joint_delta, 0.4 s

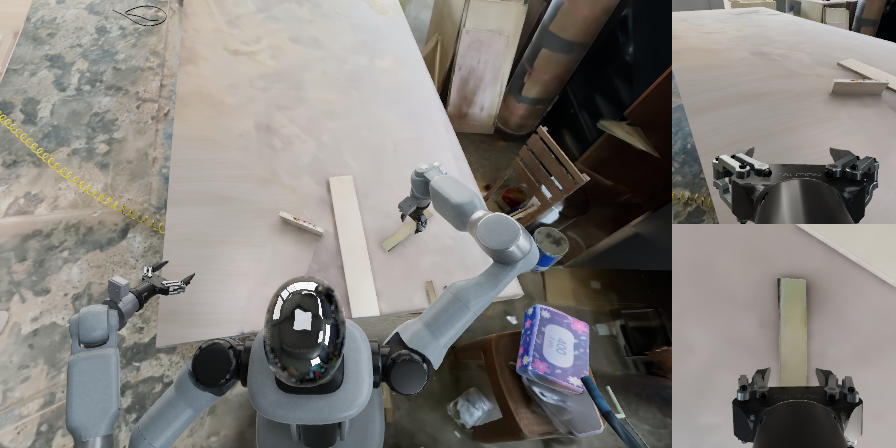R joints -115 -49 62 83 24 17 -62, 510 -325 827, -2 -1 -100, 77 64 -2, 64. L joints 137 -49 -111 -123 -58 31 47, 297 431 939, 73 -35 -59, -41 -91 3, 101. Camera -92 -43 1996, 46 -1 -89, 1 -100 1

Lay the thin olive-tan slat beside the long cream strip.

R494500499500497498506483
